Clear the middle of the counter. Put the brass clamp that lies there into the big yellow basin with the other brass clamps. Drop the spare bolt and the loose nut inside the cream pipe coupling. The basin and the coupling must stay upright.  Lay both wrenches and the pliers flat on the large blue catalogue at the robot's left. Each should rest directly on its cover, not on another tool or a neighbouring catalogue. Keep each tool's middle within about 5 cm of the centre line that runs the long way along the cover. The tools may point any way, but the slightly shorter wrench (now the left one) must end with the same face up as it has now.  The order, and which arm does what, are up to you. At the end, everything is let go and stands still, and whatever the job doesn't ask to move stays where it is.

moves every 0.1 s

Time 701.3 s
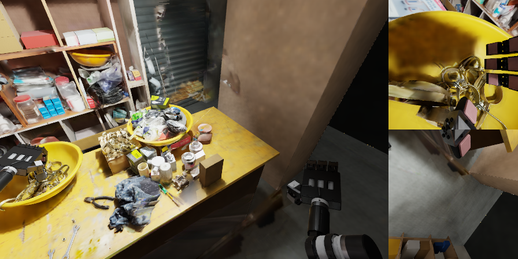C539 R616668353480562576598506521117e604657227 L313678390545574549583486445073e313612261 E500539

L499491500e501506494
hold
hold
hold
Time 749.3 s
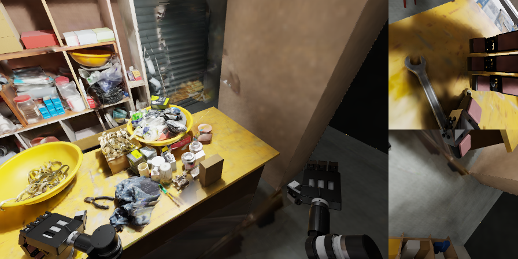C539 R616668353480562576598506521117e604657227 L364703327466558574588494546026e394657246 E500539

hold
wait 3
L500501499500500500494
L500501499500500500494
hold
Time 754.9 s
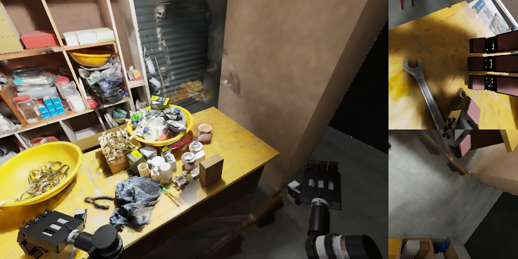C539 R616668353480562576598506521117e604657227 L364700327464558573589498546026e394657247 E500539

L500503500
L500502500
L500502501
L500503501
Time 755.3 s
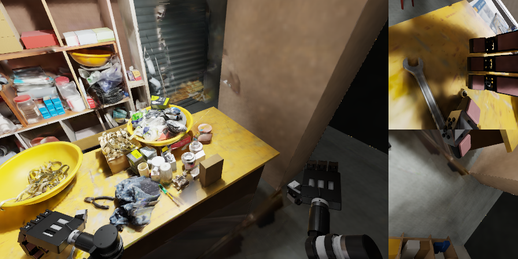C539 R616668353480562576598506521117e604657227 L363701327464558573589498546026e394657247 E500539

L500503500
L500502500
L500502500
L500503500
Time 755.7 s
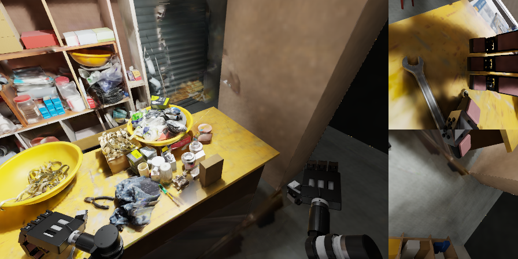C539 R616668353480562576598506521117e604657227 L363702327464558573589498546026e394657247 E500539

hold
hold
hold
hold
hold
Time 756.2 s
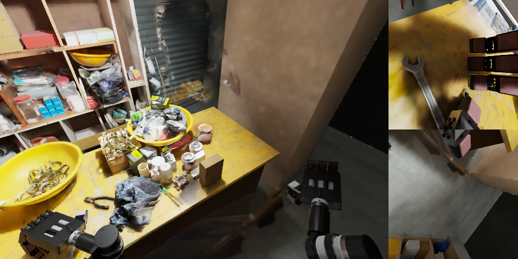C539 R616668353480562576598506521117e604657227 L363702327464558573589498546026e394657247 E500539

L501499500
L501497501
L500499501
L500502500
L500502499
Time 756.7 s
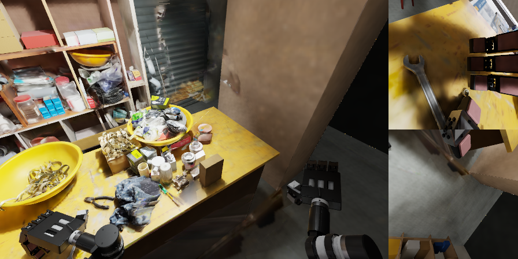C539 R616668353480562576598506521117e604657227 L364702327464558573589498546026e395657248 E500539

hold
hold
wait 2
L500500500500500500493
L500500500500500500493
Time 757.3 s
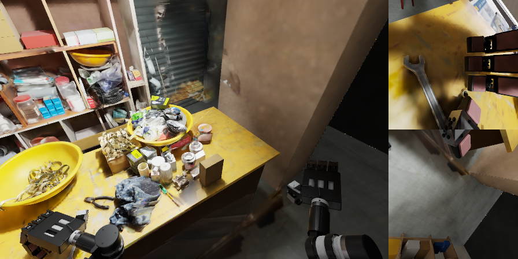C539 R616668353480562576598506521117e604657227 L364702327464558573589498546019e395657248 E500539

hold
hold
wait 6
L500501500500500500505
L500501500500500500505
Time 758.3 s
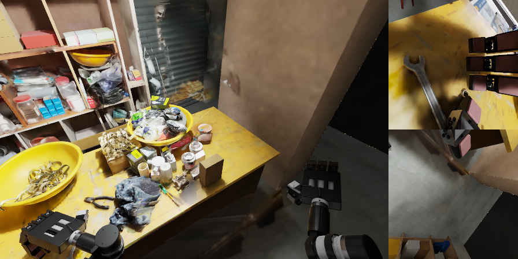C539 R616668353480562576598506521117e604657227 L364702327464558573589498546024e395657248 E500539

hold
hold
hold
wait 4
L500500500500500500492
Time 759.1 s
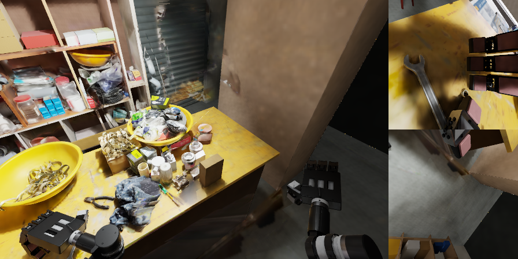C539 R616668353480562576598506521117e604657227 L364702327464558573589498546020e395657248 E500539

L500500500500500500492
hold
hold
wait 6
L500499500
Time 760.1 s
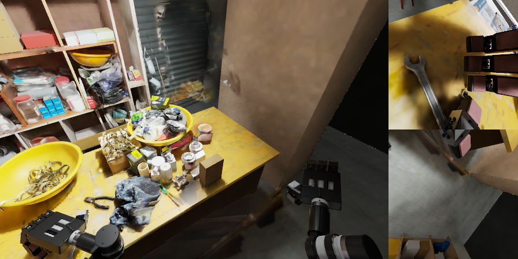C539 R616668353480562576598506521117e604657227 L364702327464558573589498546016e395657248 E500539

L500497500
L499496500
L499495500
L505497499500503500500
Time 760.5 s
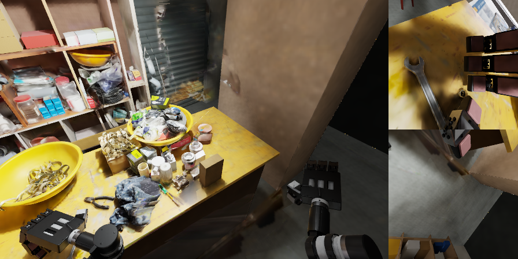C539 R616668353480562576598506521117e604657227 L364700327465558573589498545016e394657247 E500539

L510500498500506500500
L510500498500507500500
L509500498500506500500
L508500498500505500500
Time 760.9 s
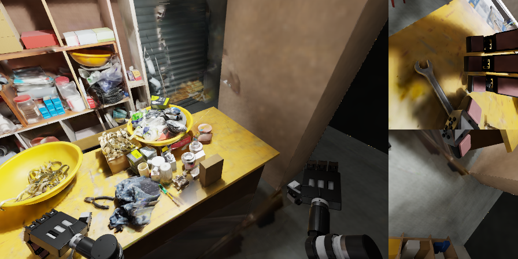C539 R616668353480562576598506521117e604657227 L369700327472558576593497536016e393658242 E500539

L507500499500505500500
L506500499500504500500
L505500498500504500500
L505500499500504500500
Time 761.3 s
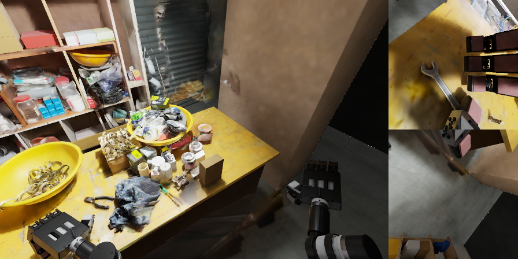C539 R616668353480562576598506521117e604657227 L371700326477558578595497530016e392659239 E500539

L505500499500503500500
L504500499500503500500
L503500499
L503500499500502500500
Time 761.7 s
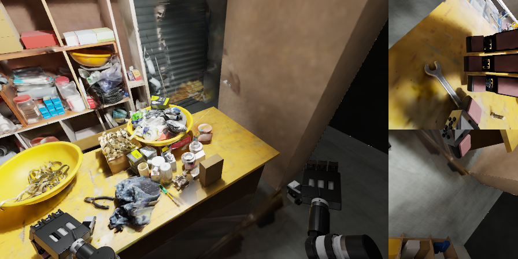C539 R616668353480562576598506521117e604657227 L373700326480558579596497526016e391659237 E500539

L504500500500503500500
L503500499
L502500499500501501500
L502500500500502500500
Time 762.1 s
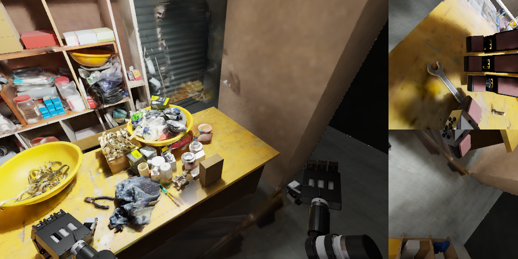C539 R616668353480562576598506521117e604657227 L375700326482558580597498523016e390659235 E500539

L502500500
L502500499500501500500
L502500499
L502500499500502500500
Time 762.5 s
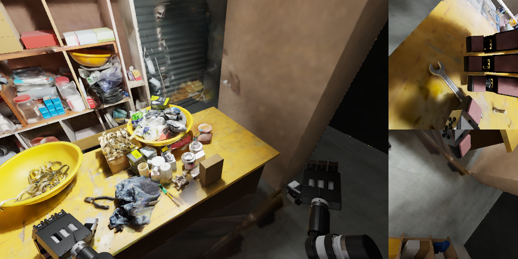C539 R616668353480562576598506521117e604657227 L376700326484558580598497521016e390659235 E500539

L502500500
hold
L501501500
L501502500
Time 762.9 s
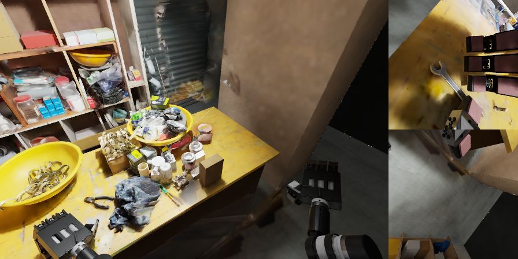C539 R616668353480562576598506521117e604657227 L376701326485558580598497520016e390659234 E500539

L500502500
L500502500
hold
hold
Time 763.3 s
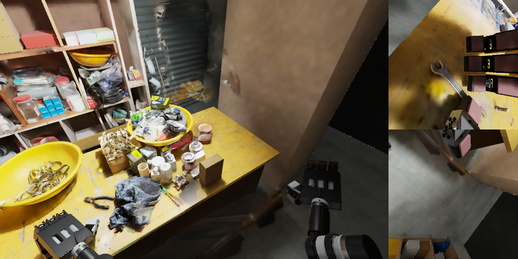C539 R616668353480562576598506521117e604657227 L376701326485558580598497520016e390659234 E500539

hold
hold
L500494500500500500540
L500488500500500500540
L499493500500500500528
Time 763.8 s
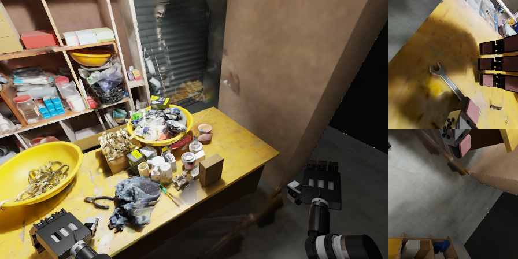C539 R616668353480562576598506521117e604657227 L376698326485558580598497520063e390659234 E500539

L495499500500497499516
L491500501500494498500
L491499502500494498500
L493499501501495498500
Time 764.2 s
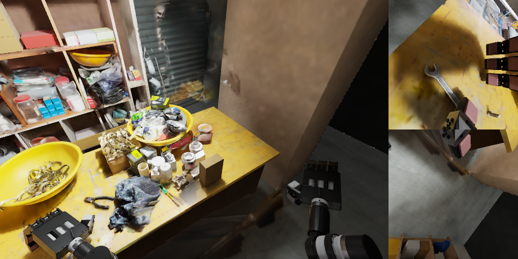C539 R616668353480562576598506521117e604657227 L373698326481558579596495528073e390659236 E500539

L493500501501495498500
L493500501500495498500
L494500501500496499500
L495500501500497499500
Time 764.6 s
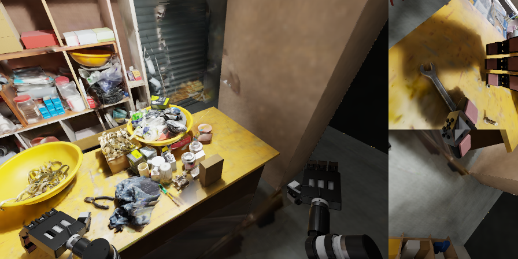C539 R616668353480562576598506521117e604657227 L370698326477559578594492534073e391659239 E500539

L495500501500497498500
L495500500500497499500
L497500500500497500500
L497500501500498499500
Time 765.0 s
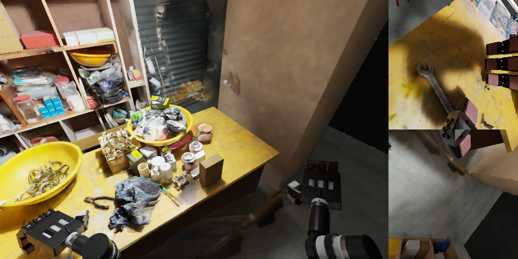C539 R616668353480562576598506521117e604657227 L369698327474559577592491538073e392658241 E500539

L497500501500498499500
L497500500500498499500
L497500500500498499500
L497500500
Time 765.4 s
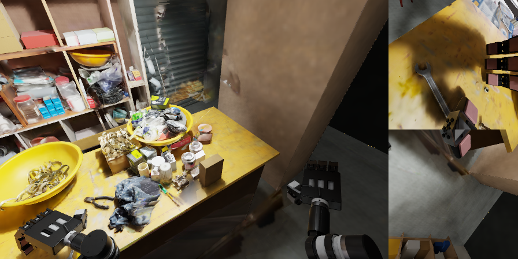C539 R616668353480562576598506521117e604657227 L367698327473559576591490540073e392658242 E500539

L498500501500498500500
L498500500
L498500500501498499500
L497500500
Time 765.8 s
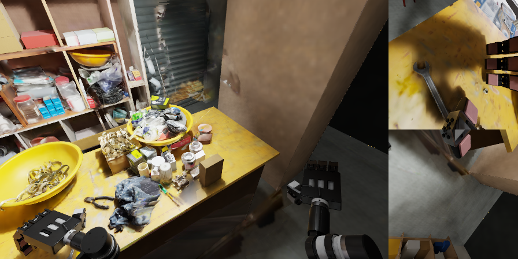C539 R616668353480562576598506521117e604657227 L366698327471559576590489543073e392658243 E500539

L497500501500499499500
L497500501500498499500
L497500500
L498500500500498500500
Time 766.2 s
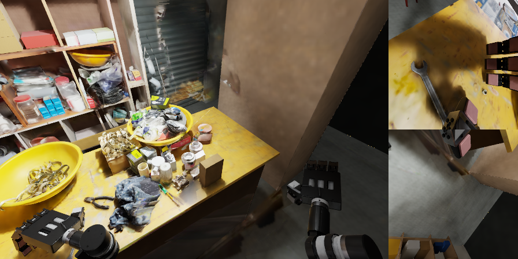C539 R616668353480562576598506521117e604657227 L365698327470559575588488545073e392658244 E500539

L498500500
hold
hold
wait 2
L500501500500500499460
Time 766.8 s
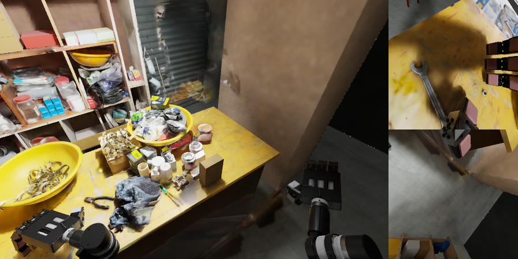C539 R616668353480562576598506521117e604657227 L365698327470559575588488546051e392658244 E500539

L500501500500500499460
L499500500500500500496
L500500500500500500492
hold
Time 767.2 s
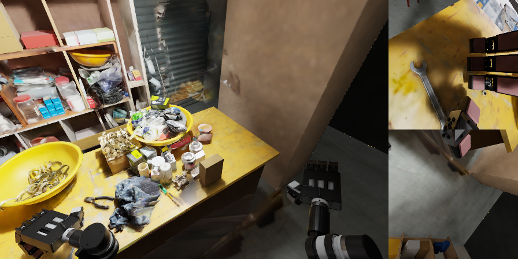C539 R616668353480562576598506521117e604657227 L365698327470559575588487546026e392658244 E500539

hold
hold
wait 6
L497498506501502500500e493500502
L490492520505508501500e474500504
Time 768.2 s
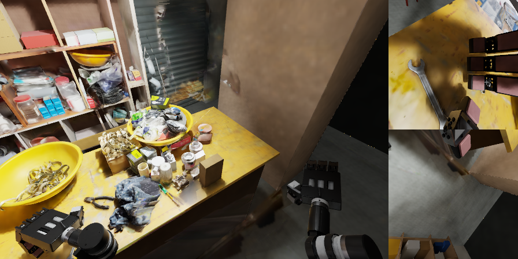C539 R616668353480562576598506521117e604657227 L364697329472558577590486542025e387657245 E500539

L483486534508515503500e451499506
L480484538508521503500e433493506
L481487532505526503500e421486503
L486496518500527503500e419478499
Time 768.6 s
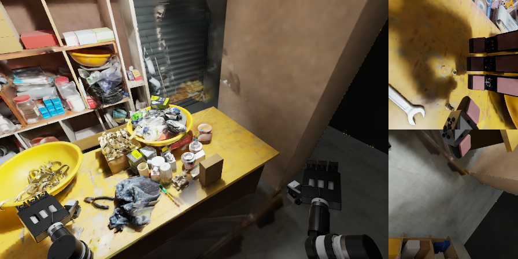C539 R616668353480562576598506521117e604657227 L357692344500550587599487508025e360653245 E500539

L485507501496525503500e422471496
L485514486493521502500e434469492
L486516479491515501500e451473491
L490511483494508501500e472483494
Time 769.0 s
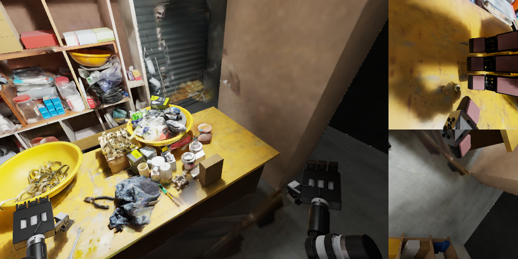C539 R616668353480562576598506521117e604657227 L353698338522558578597487481025e335642242 E500539

L495504493498502501500e491494498
hold
hold
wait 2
L500502500
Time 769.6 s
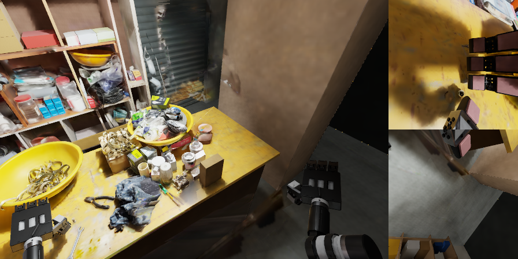C539 R616668353480562576598506521117e604657227 L352698337523559577597488481025e333641241 E500539

L500504500
L500504500e507507486
L500504499e509509482
L500505497
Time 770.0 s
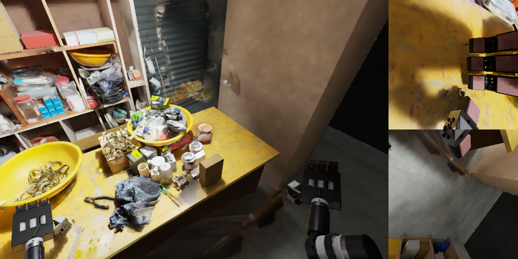C539 R616668353480562576598506521117e604657227 L352700337523559577597488481025e336643237 E500539

L500504499
L500502500
L500502500e508506487
L500503500e509507485
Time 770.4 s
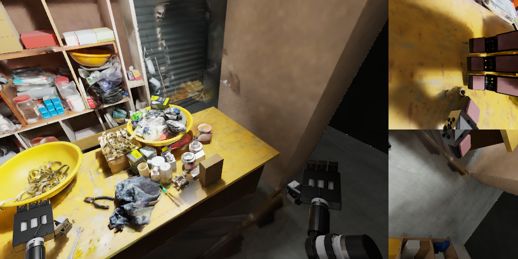C539 R616668353480562576598506521117e604657227 L352701337523559577597488480026e337644235 E500539

L500504498
L500503500
L500503500
L500503499
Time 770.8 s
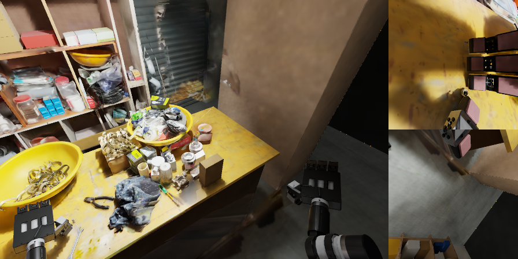C539 R616668353480562576598506521117e604657227 L352702337523559577597488481025e339645234 E500539

L500502499e504503493
L500503500e505503493
L500504499
L500503500
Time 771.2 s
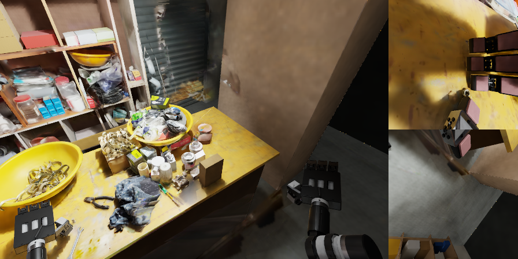C539 R616668353480562576598506521117e604657227 L352703337523559577597488481025e340646232 E500539

L500502500
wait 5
L500500499
L500499498
L500501499
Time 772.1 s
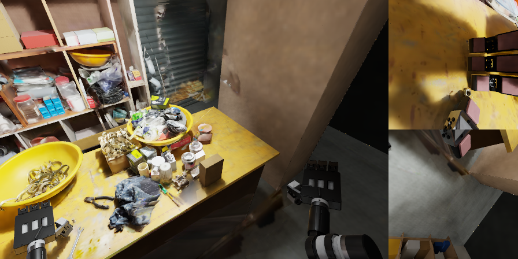C539 R616668353480562576598506521117e604657227 L352703337523559577597488481025e340646232 E500539

L500502500
L500502499
hold
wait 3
L500501500500500500493
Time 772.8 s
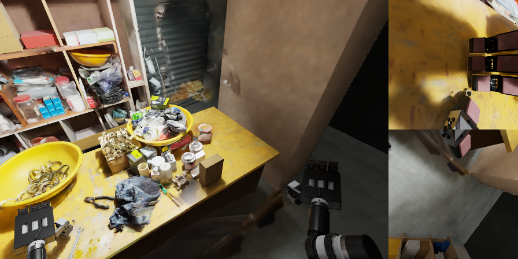C539 R616668353480562576598506521117e604657227 L352703337523559577597488481022e340646232 E500539

L500501500500500500493
hold
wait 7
L500499500
L500497500
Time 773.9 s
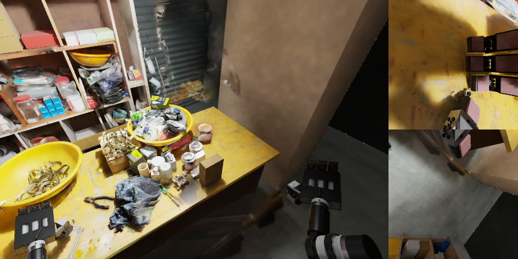C539 R616668353480562576598506521117e604657227 L352703337523559577597488481019e340646232 E500539

L500495500
L499494500
L505497498500499500500
L511499495500497500500
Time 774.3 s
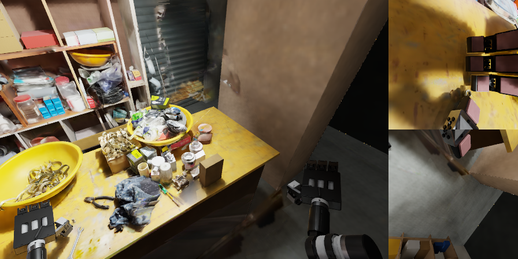C539 R616668353480562576598506521117e604657227 L353702336522560577598488482019e341647232 E500539

L513500494500496500500
L513500495500497499500
L511500496500498499500
L510500496500497500500
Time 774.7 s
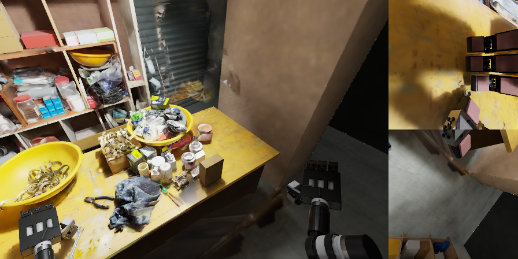C539 R616668353480562576598506521117e604657227 L358701334519559578598487486019e346649233 E500539

L512500495500497500500
L513500495500497500500
L513500495500496500500
L511500496
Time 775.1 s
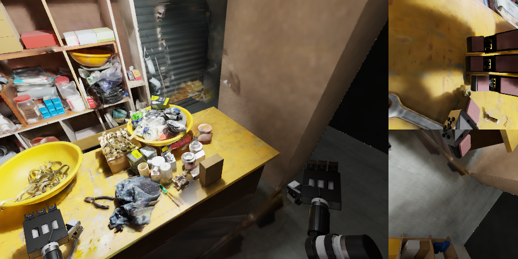C539 R616668353480562576598506521117e604657227 L364701332514560579599487492019e353653234 E500539

L511501496500498500500
L511501495500497500500
L511500495500497500500
L510500496500497500500
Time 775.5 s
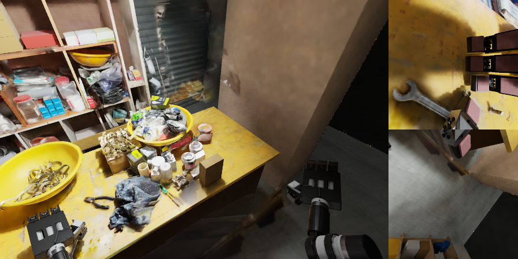C539 R616668353480562576598506521117e604657227 L368702330510560580599488496019e358655235 E500539

L510500497
L508500497500498500500
L507500497
L507500497500498500500
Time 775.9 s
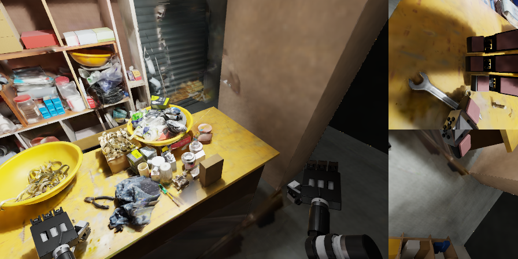C539 R616668353480562576598506521117e604657227 L372702329508560580599488499019e363656235 E500539

L506500497
L505500498500499499500
L504500498
L504500498500499500500e510503497
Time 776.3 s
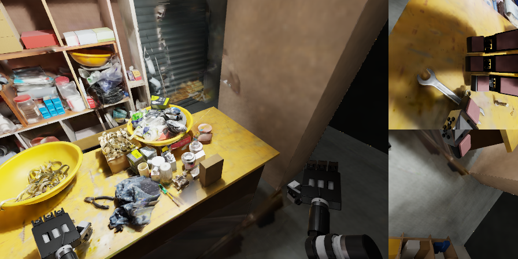C539 R616668353480562576598506521117e604657227 L374701328507559580599487501019e365657235 E500539

L504500499e510503497
L504500498500498500500
L503500498
L503500499
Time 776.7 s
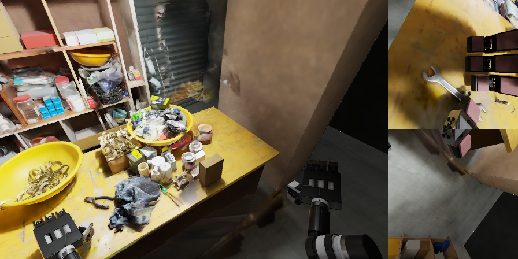C539 R616668353480562576598506521117e604657227 L375702327505559580599487503019e369657235 E500539

L502500499
L502500499
L502500499500499500500
L502500499
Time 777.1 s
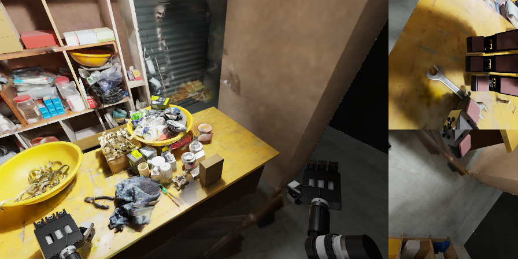C539 R616668353480562576598506521117e604657227 L376702327505559580599487503019e370657235 E500539

L502500499
L502500499
hold
L501501500
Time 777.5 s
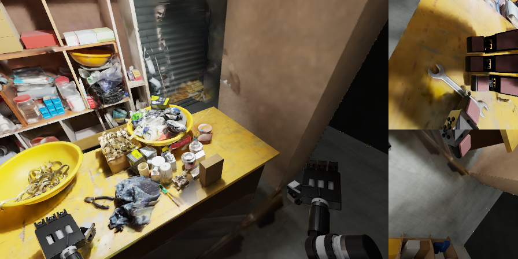C539 R616668353480562576598506521117e604657227 L377702326505559580599487503019e370658235 E500539

L500502500
L500502500
L500502500
L500502500
